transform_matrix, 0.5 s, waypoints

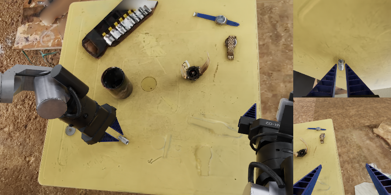R 440 -203 166, 80 16 -57, 18 -98 -2, 103. L 248 184 26, -6 -34 -94, 98 -19 1, 21. Camera 209 -135 857, 20 32 -93, 40 -89 -22
right matrix: 0.567 0.178 0.805 0.440 0.086 -0.984 0.157 -0.203 0.819 -0.019 -0.573 0.166; gripper: 0.103
left matrix: 0.178 0.982 -0.060 0.248 0.923 -0.188 -0.337 0.184 -0.342 0.005 -0.940 0.026; gripper: 0.021

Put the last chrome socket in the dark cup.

left matrix: 0.178 0.982 -0.061 0.247 0.923 -0.188 -0.336 0.180 -0.342 0.004 -0.940 0.016; gripper: 0.022
